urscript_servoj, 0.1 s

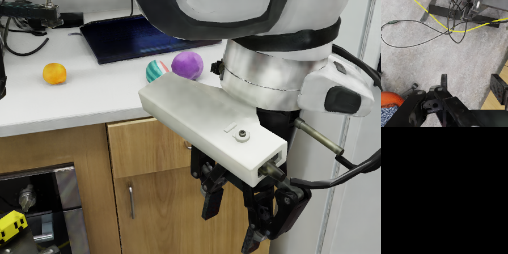R joints -6 -15 -15 -141 -6 118 -28, 374 -150 359, -16 2 -99, -21 98 5, 59. Camera 162 -443 735, 40 72 -56, 87 -48 0
servoj([-0.0980, -0.2654, -0.2589, -2.4671, -0.1106, 2.0561, -0.4888])
rq_move(86)

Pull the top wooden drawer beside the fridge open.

servoj([-0.0447, -0.2413, -0.3079, -2.5876, 0.1579, 2.1814, -0.5852])
rq_move(82)
